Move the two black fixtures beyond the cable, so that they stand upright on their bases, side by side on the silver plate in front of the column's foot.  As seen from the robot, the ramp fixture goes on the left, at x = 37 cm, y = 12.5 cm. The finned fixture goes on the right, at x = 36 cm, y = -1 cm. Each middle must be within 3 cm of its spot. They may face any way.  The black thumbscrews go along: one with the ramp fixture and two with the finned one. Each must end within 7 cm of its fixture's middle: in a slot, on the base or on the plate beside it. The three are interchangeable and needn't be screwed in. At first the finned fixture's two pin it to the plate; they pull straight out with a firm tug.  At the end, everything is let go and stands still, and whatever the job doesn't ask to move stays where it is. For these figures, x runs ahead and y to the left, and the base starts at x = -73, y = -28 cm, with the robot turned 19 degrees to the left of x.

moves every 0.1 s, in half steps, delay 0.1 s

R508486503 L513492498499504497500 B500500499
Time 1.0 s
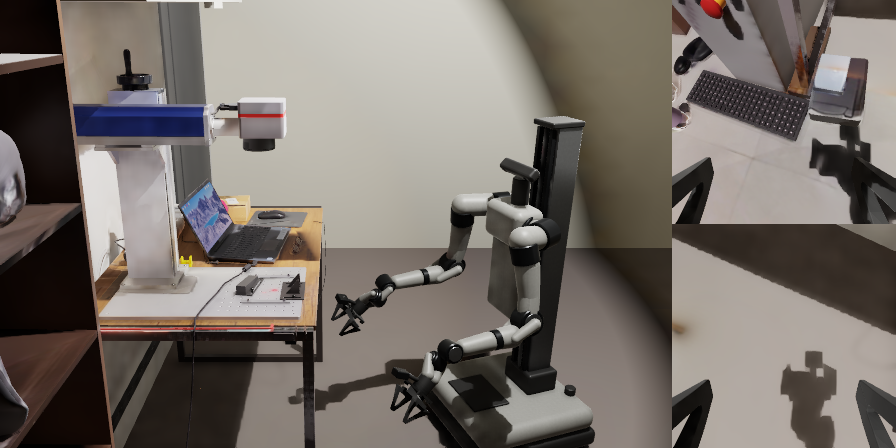C520 R499794772426566486466481592089e613741803 L546795639434566463469521593089e654741689

R513468507 L529486497500506494500
R521444512497500501500 L550472496498512489500
R528434516 L571472497500516483500
R531428521497502501500 L578468495498518482500
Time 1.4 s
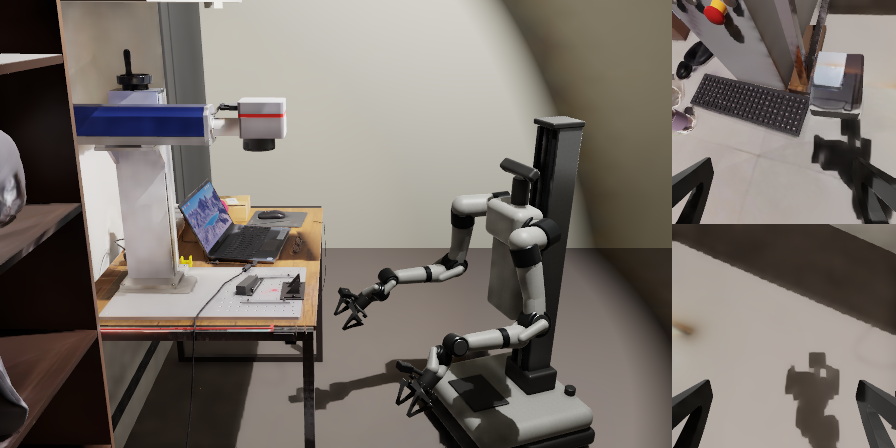C520 R503786772427566485465483592089e616742806 L551788640434568467476523594089e660740685

R531430519e531510513 L578464489496518482500
R531430519498500499500e526510509 L575462492498518482500
R531428513 L575460492498518482500
R530426511496500501500 L574456494498518482500
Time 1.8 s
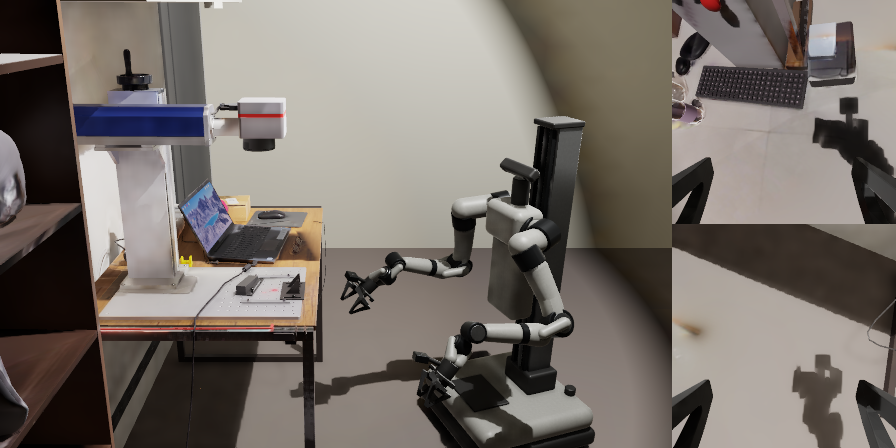C520 R509771775427566484466485593089e621744809 L566779638438574473491527596089e674735676

R530426511 L575456497498518482500
R530430512497500501500 L575454497496518482500
R528428510496498501500 L575456498496518482500
R528426510 L574454500498518480500
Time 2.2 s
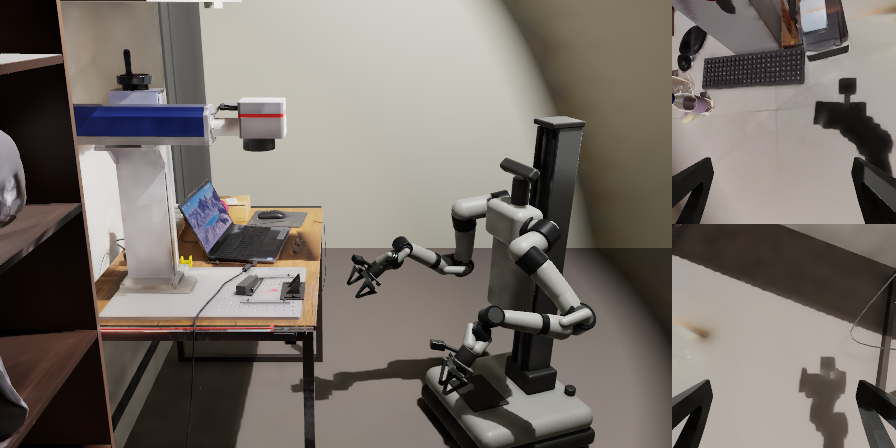C520 R515756778426565483467487593089e623744810 L580768637444580478506530595089e686727669

R526424511497500501500 L574454500498518480500
R525422509 L573452502498520480500
R521418505495498502500 L574456507500520481500
R519416513 L576454507500518481500
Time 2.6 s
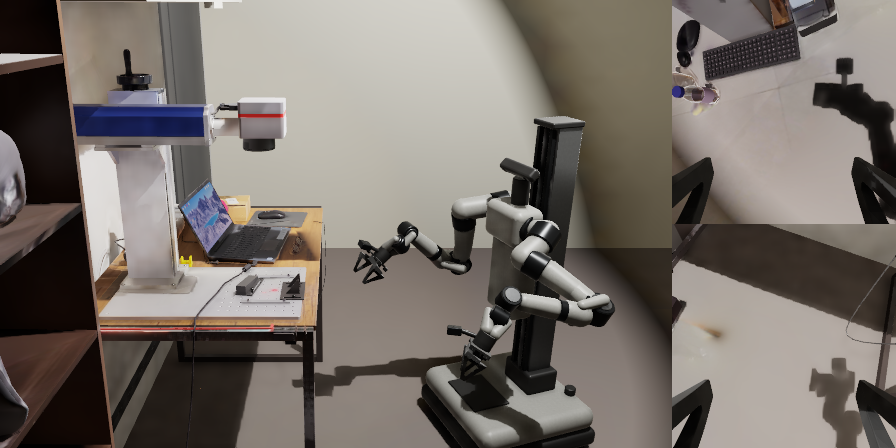C520 R521742779427566480466491594089e621742813 L594754635451585483522531592089e697716665

R512422515499496497500 L576454507501518479500e555430519
R507446509501500498500 L547472506501512485500e533430514
R502466505501502504500 L516490503502504494500
R506482500502504505500 L504496501
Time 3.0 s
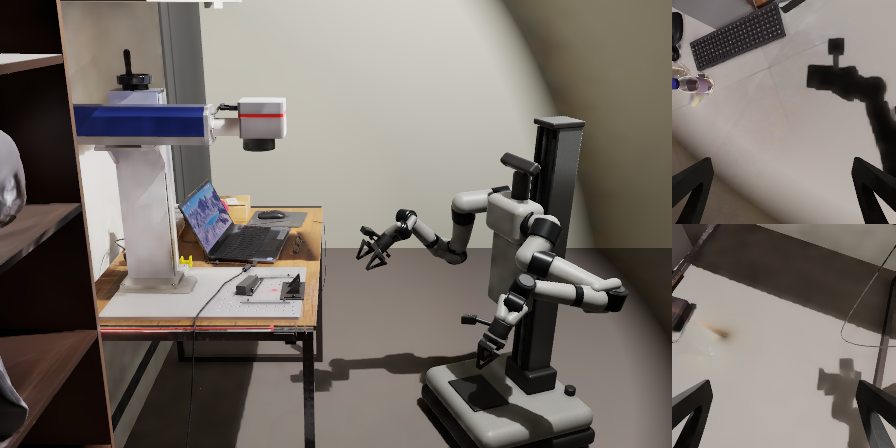C520 R523731780428566478465493593089e619734818 L604748636458590487534529590089e706706668

R511464510501500498500 L530460492498506495500
R509458505500500500500 L530458492498506495500
R502464507502504505500 L520478492
R509458505500500500500 L534466499501506492500
